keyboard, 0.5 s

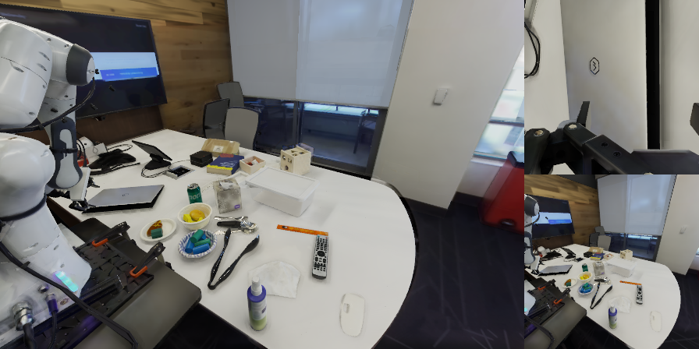R -780 551 855, 13 73 67, 3 68 -74, 88. Camera 678, -1 47 88, 100 3 0

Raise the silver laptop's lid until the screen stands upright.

> a13 f8 w2 i1 q3
